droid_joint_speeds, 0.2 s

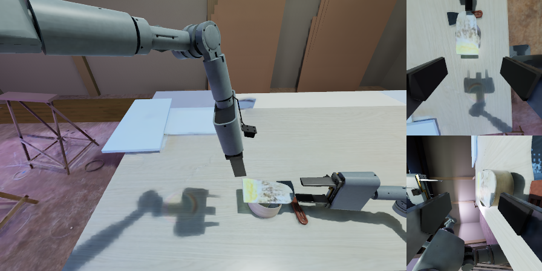R joints -34 33 60 -82 146 73 -7, 625 -320 101, 13 98 -12, -1 -12 -99, 78. L joints -74 103 46 -54 13 -71 -124, 629 -95 245, -3 -28 -96, -99 11 0, 88. Base. Camera 302 -2 578, 80 1 -60, 0 -100 -2

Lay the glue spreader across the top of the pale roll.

[0.00, -0.04, 0.04, 0.00, 0.05, 0.07, 0.02, 0.09, 0.00, 0.00, 0.00, 0.00, 0.00, 0.00, 0.00, 0.00, 0.000, 0.000, 0.00]
